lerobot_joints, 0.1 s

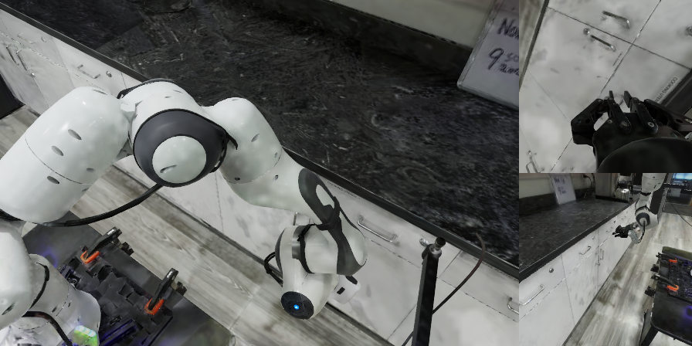R joints -23 57 -22 -106 130 123 -91, 568 -386 -138, 86 2 -52, 44 50 75, 30. Camera 0 -492 790, 53 35 -77, 56 -83 0
{"j1.pos": -22.7, "j2.pos": 57.4, "j3.pos": -22.3, "j4.pos": -106.1, "j5.pos": 129.9, "j6.pos": 122.7, "j7.pos": -90.5, "grip.pos": 34}

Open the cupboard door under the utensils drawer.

{"j1.pos": -18.1, "j2.pos": 57.4, "j3.pos": -24.0, "j4.pos": -108.7, "j5.pos": 131.1, "j6.pos": 124.3, "j7.pos": -105.2, "grip.pos": 34}
